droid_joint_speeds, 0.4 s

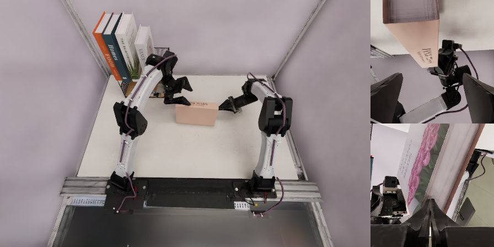R joints 0 132 104 -79 -59 55, 385 -144 121, -14 85 -50, -92 -30 -26, 0. L joints -23 133 143 -87 27 -111, 400 17 198, -4 -46 -89, 99 -11 2, 85. Camera -122 16 845, 50 2 -87, 2 -100 -1

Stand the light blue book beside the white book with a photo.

[0.00, 0.00, 0.00, 0.00, 0.00, 0.00, 1.00, 0.01, -0.01, -0.02, 0.00, 0.00, -0.01, 0.02]
